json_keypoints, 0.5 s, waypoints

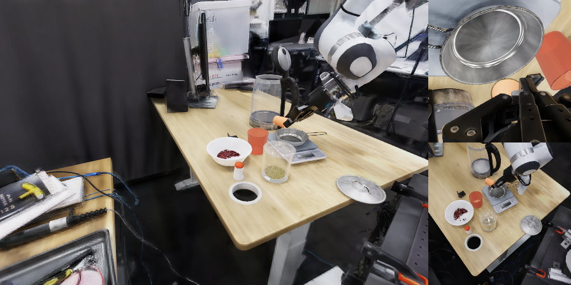R 553 -138 100, 59 30 -75, -3 94 34, 2. Camera 204 528 418, 66 -58 -49, -67 -75 -2
{"arm": {"points": [483.0, -174.0, 190.5, 553.6, -148.7, 96.2, 552.8, -128.1, 103.7]}}

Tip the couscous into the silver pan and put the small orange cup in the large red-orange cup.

{"arm": {"points": [456.2, -175.6, 147.6, 552.4, -147.9, 80.7, 549.4, -129.2, 87.1]}}
